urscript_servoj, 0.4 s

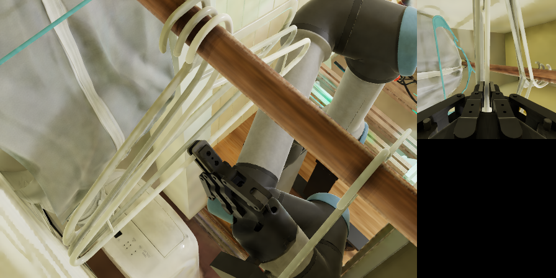R joints -154 -88 92 -117 -222 -29, 416 145 838, 10 -78 61, -8 61 79, 7. Camera 581 334 1379, -31 -33 -89, -74 67 0
servoj([-2.6877, -1.5278, 1.6084, -2.0402, -3.8663, -0.5002])
rq_move(234)

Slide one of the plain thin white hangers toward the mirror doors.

servoj([-2.6757, -1.5225, 1.5989, -2.0456, -3.8711, -0.5124])
rq_move(255)
